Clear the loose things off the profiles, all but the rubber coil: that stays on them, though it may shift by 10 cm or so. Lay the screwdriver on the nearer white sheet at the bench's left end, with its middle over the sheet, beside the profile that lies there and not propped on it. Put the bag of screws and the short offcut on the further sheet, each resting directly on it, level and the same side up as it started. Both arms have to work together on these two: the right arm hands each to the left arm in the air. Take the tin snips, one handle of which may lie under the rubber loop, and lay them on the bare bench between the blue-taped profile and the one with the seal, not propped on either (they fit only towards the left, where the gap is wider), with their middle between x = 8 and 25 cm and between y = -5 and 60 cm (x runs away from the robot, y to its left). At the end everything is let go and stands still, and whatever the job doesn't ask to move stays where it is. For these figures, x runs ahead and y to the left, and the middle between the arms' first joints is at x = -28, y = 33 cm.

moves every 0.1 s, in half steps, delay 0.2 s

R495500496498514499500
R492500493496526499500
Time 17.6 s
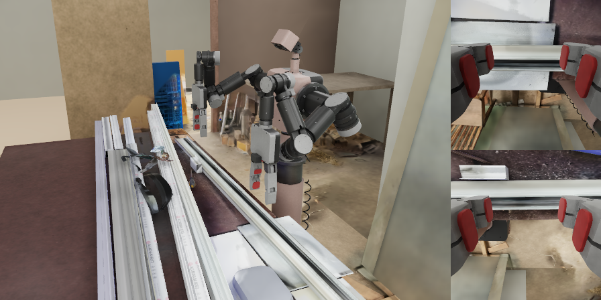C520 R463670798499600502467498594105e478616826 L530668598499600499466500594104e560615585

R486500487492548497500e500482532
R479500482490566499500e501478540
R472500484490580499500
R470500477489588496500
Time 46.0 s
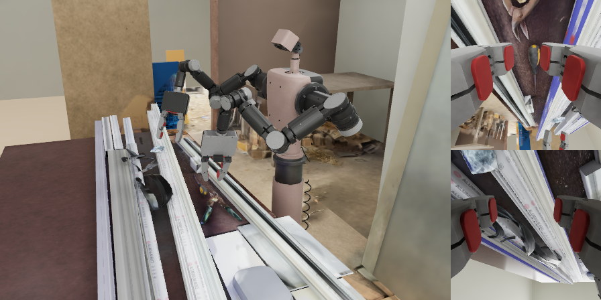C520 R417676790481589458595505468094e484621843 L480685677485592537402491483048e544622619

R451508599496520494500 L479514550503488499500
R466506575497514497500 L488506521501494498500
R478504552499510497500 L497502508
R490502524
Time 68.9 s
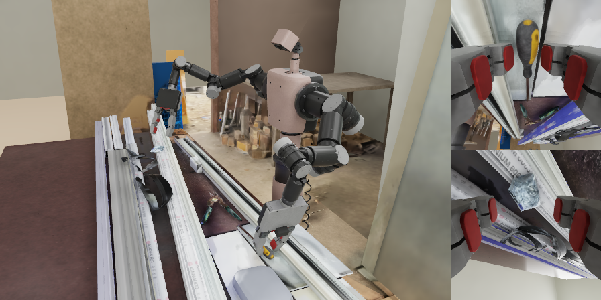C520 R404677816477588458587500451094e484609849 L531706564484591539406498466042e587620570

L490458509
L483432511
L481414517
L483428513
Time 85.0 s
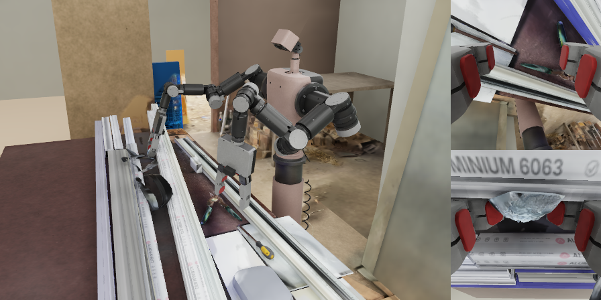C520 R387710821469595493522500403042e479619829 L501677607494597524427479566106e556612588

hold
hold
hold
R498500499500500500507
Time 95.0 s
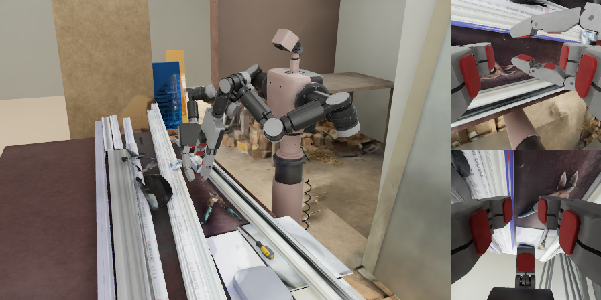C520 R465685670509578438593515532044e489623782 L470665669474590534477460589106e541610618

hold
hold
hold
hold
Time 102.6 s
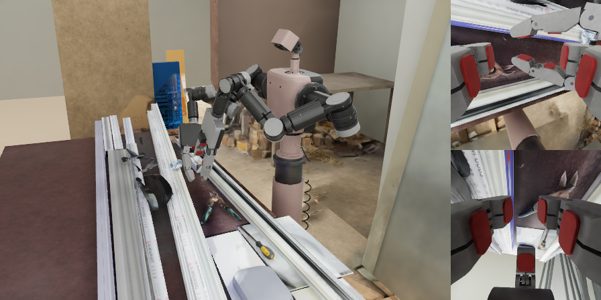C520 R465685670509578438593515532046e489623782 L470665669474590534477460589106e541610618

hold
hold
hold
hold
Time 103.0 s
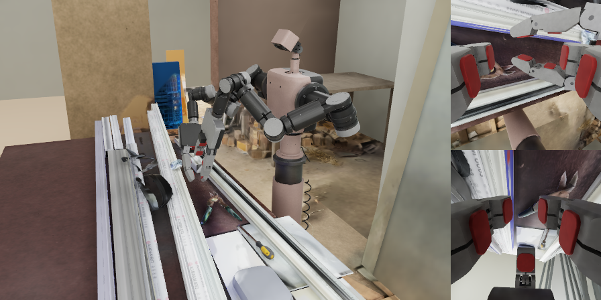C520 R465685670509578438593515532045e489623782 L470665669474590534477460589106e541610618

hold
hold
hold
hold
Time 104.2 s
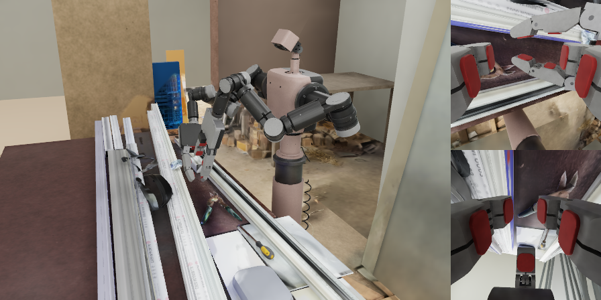C520 R465685670509578438593515532046e489623782 L470665669474590534477460589106e541610618

hold
hold
hold
hold
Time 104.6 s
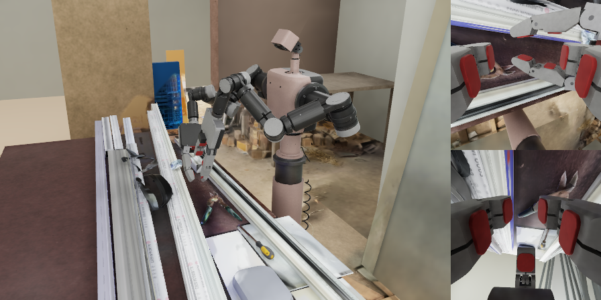C520 R465685670509578438593515532045e489623782 L470665669474590534477460589106e541610618

hold
hold
hold
hold
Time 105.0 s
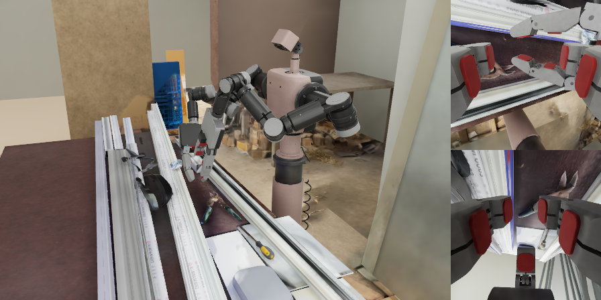C520 R465685670509578438593515532043e489623782 L470665669474590534477460589106e541610618

hold
R494496517500500500540
R488490536500500500540
R476480564500500500523
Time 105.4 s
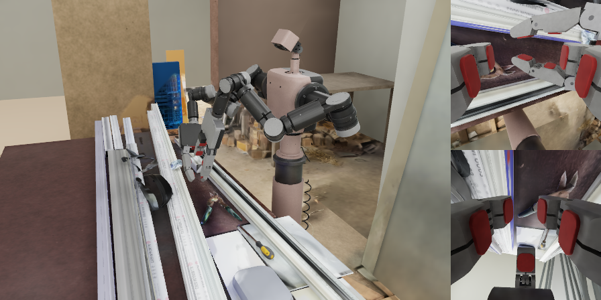C520 R465684670509578438593515532057e489623783 L470665669474590534477460589106e541610618

R467474584500500500510
R458476598501506498500
R457480606502512494500
R456486610504518493500
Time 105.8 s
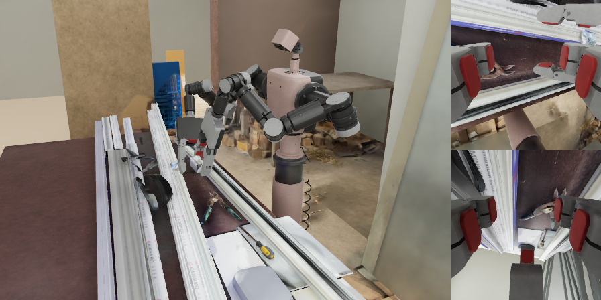C520 R459679687509578438594514531095e485625794 L470665669474590534477460589106e541610618

R454490609507522492500
R456496610508526488500
R456498610509530486500
R455500612508530488500
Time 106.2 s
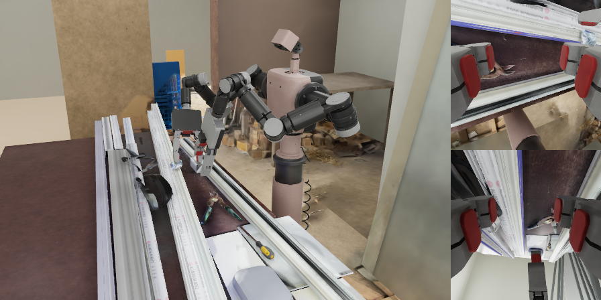C520 R451677707506580440598507519095e482627806 L470665669474590534477460589106e541610618

R456500610508530488500
R456500610511530487500
R456498610511530487500
R459498602508528488500
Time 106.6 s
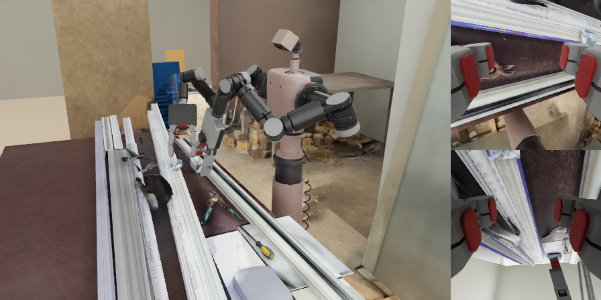C520 R441678734501584446600495494095e481627818 L470665669474590534477460589106e541610618

R463500595508526490500
R472500569505520491500
R482498547504514495500
R490498522501506498500
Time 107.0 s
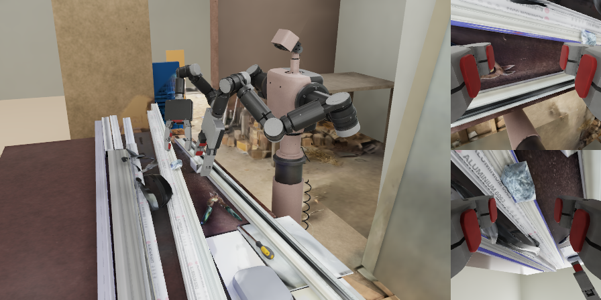C520 R433678754498587450596488475095e480624825 L470665669474590534477460589106e541610618

R497500508
hold
hold
hold
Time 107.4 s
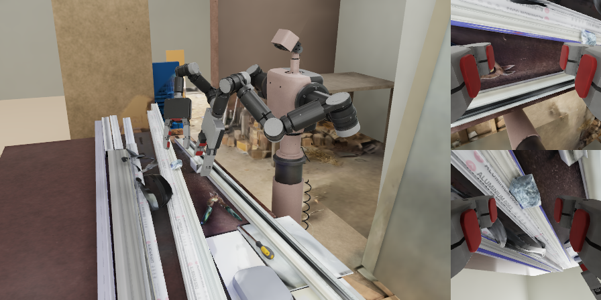C520 R432677756497587451595487472095e480623827 L470665669474590534477460589106e541610618

hold
R498516489501496498500
R495530477503492499500
R495546466503488499500
R493554459501484498500
R496544469501488498500
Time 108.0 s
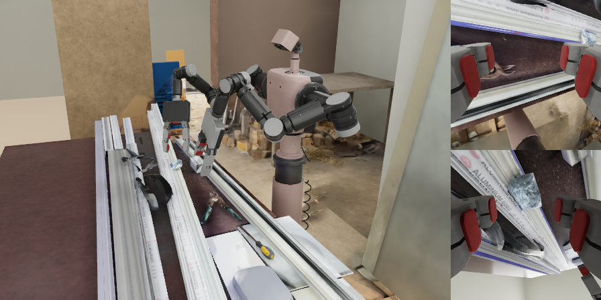C520 R432683752501587451597487478095e479622824 L470665669474590534477460589106e541610618

R499530478
R500524483
R503522486501498498500
R503522486
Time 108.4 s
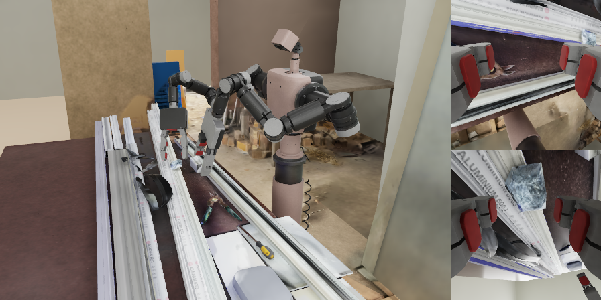C520 R430690746504587452598486483095e479622819 L470665669474590534477460589106e541610618

R503522486
R503512492500500500481
R503506499500500500481
R500502500500500500484
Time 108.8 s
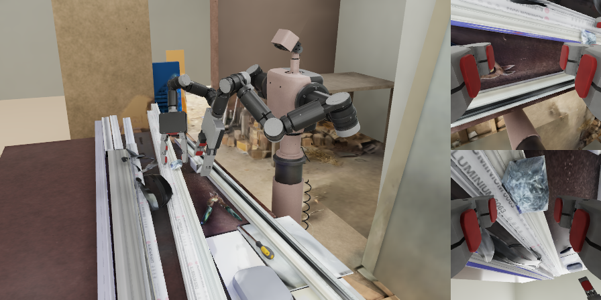C520 R431694744505588452598486483084e479622818 L470665669474590534477460589106e541610618

R500502500500500500482
R500502500500500500491
R500504500500500500490
R499506502500500500511
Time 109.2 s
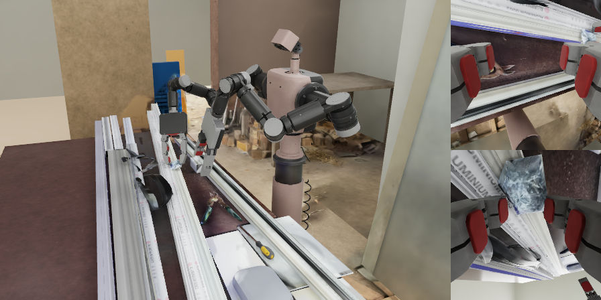C520 R431694743505587451598486484044e479623818 L470665669474590534477460589106e541610618

R500504500
R495502502500508500500
R489502507500516500500
R483502511500524500500
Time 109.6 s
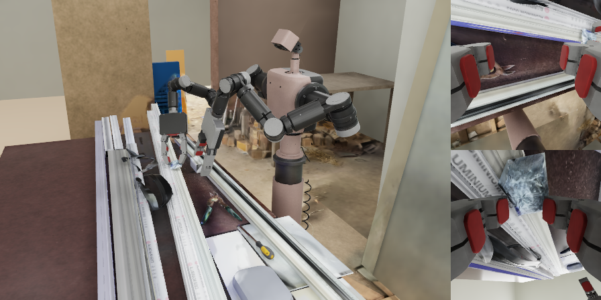C520 R430694743503587451597486481050e480625818 L470665669474590534477460589106e541610618

R479502512500530500500
R476504513500532500500
R476504513500532500500
R478502514500534500500
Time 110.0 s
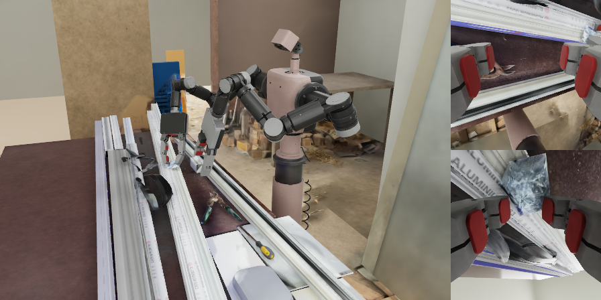C520 R426695746493587452591486461049e482630820 L470665669474590534477460589106e541610618

R478502514500534500500
R482502521503534503500
R488504530506534506500
R491506531508532509500
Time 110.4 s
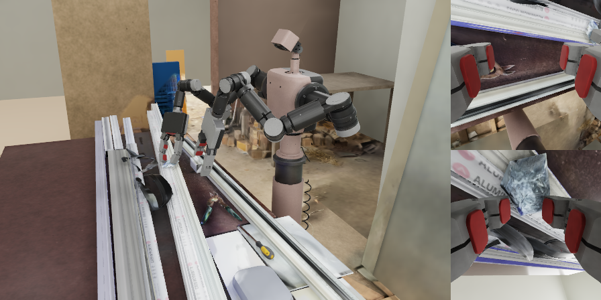C520 R421695750482587455580487441049e485636821 L470665669474590534477460589106e541610618

R493508532510532508500
R496506530508532507500
R494504530508530507500
R493504538507522504500
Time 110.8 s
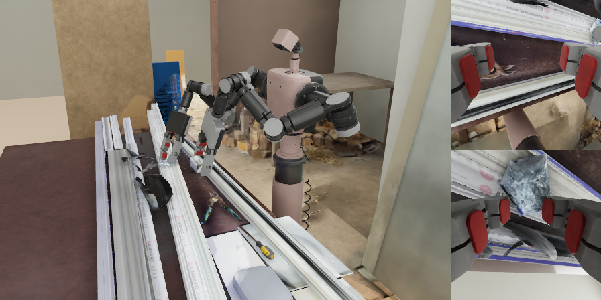C520 R419695757465588468560495420049e490643819 L470665669474590534477460589106e541610618

R491504544503518503500
R489504549502514501500
R489504549500508500500
R489502551500506500500
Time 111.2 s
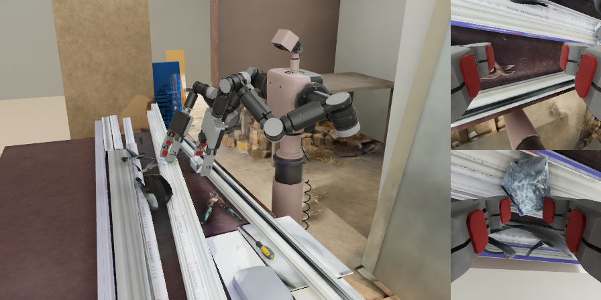C520 R417695765458588476549499413049e492645819 L470665669474590534477460589106e541610618

R488504553503506499500e506506513
R487504550502506501500e506504513
R486502548
R482502551
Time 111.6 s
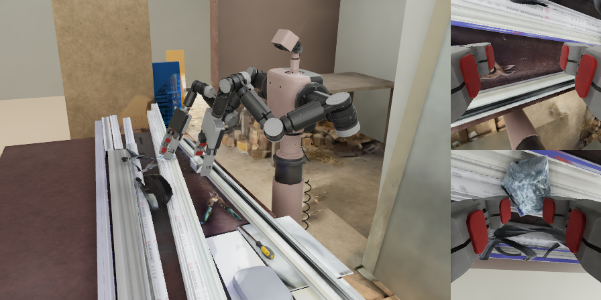C520 R413695777456587479543500410049e493646824 L470665669474590534477460589106e541610618

R481502550
R481504550
R479502550
R477500549501498498500
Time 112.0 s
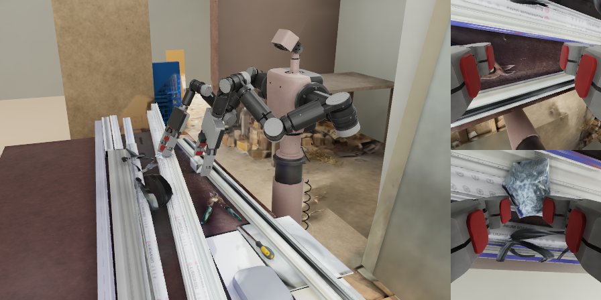C520 R409695787457588479543500410049e493645829 L470665669474590534477460589106e541610618

R477500549
R477500549500498500500
R477502549
R480502546500504500500
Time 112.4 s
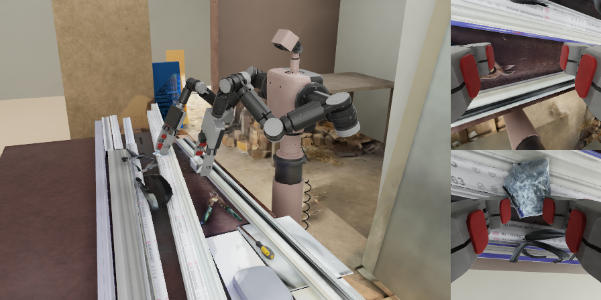C520 R405695797458588478545499411049e493642835 L470665669474590534477460589106e541610618

R484502541500508500500
R488502536500512500500
R489500532500516500500e499504489
R490502530500520500500e499504485
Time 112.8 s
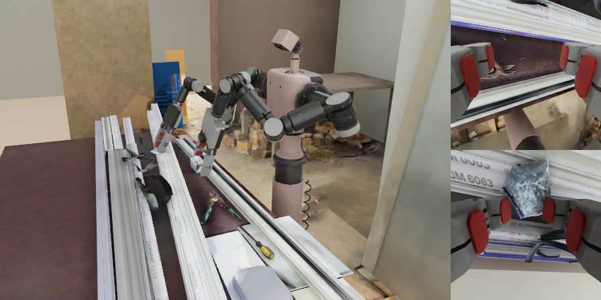C520 R401695805456588480541499409049e493641837 L470665669474590534477460589106e541610618

R490502528500522500500
R491500526500518500500
R493500521500516500500
R498502512501510498500
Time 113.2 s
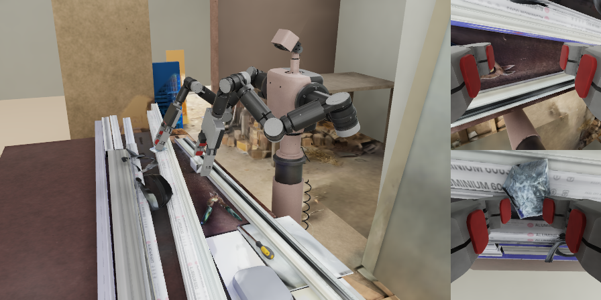C520 R399695812454588487527500404049e493642836 L470665669474590534477460589106e541610618

hold
hold
hold
hold
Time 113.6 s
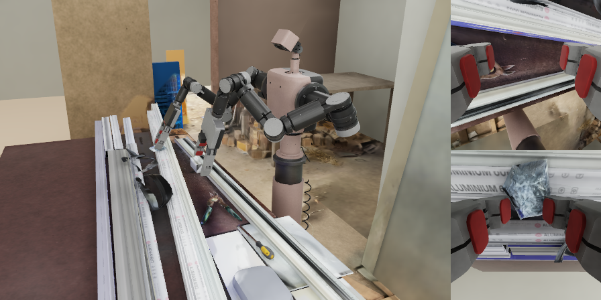C520 R398695814454588490522500402049e492641835 L470665669474590534477460589106e541610618

R490500499
R479500495
R474500495499498502500
R475500493
R479504495
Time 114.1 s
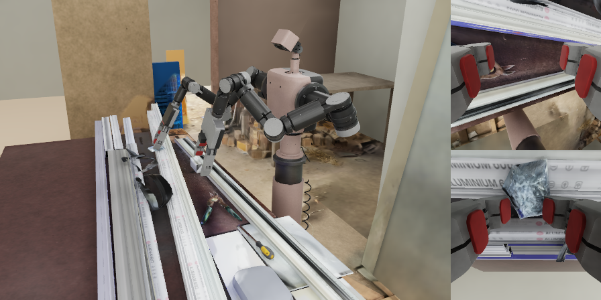C520 R395695814453588489523500403049e491640835 L470665669474590534477460589106e541610618

R479506495
R482510496
R488516498
R490518499
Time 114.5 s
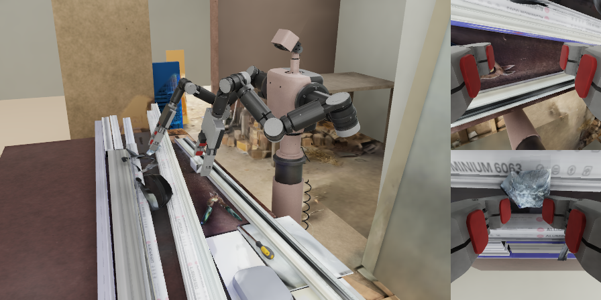C520 R390697813453588489523500403049e489638834 L470665669474590534477460589106e541610618

R490518499
R494510498
hold
hold
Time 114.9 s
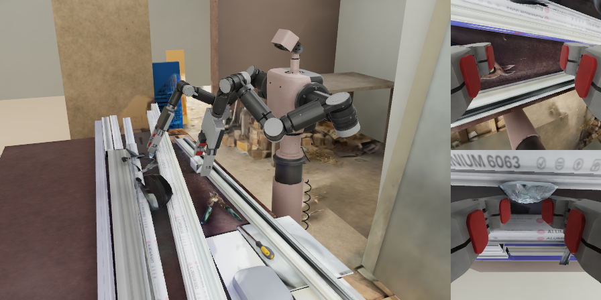C520 R389700812453588489523500403049e489638833 L470665669474590534477460589106e541610618

hold
R500500500500500500517
R500502500500500500517
R500502500500500500525
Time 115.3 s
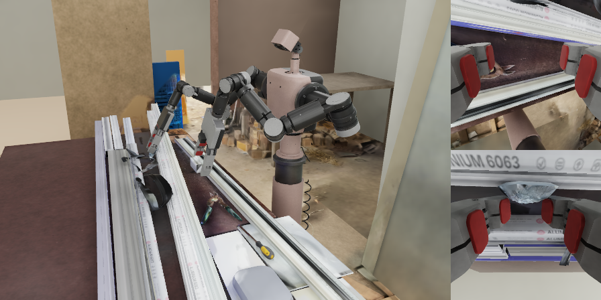C520 R389700812453588489523500403060e489638833 L470665669474590534477460589106e541610618

R500500500500500500519
R500508500501500492507
R503514499503500486500
R501514498504500482500
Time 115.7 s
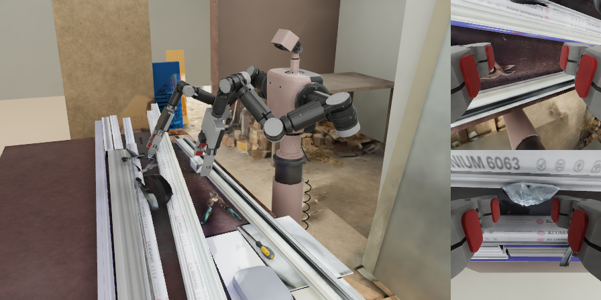C520 R389701812455589489523500403086e488636833 L470665669474590534477460589106e541610618

R503518499505500479500
R503514499505500480500
R503512499503500484500
R501504498503500492500
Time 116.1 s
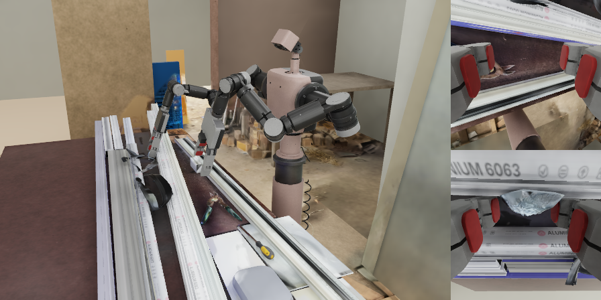C520 R390706812469595492523500403086e481624828 L470665669474590534477460589106e541610618

hold
hold
hold
hold
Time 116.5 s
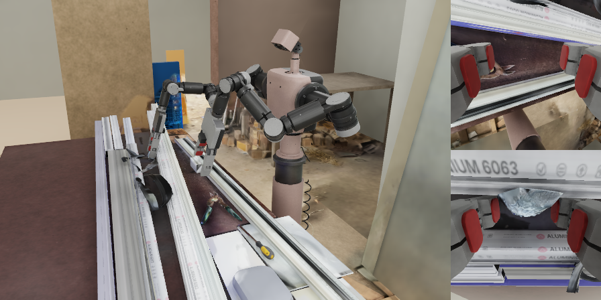C520 R390706812472596493523500403085e478617824 L470665669474590534477460589106e541610618

R501494498500500500495
R502488494500502500495
R501494496500500500488
R499502497500500500486
R498504499500500500492
R500502500500500500489
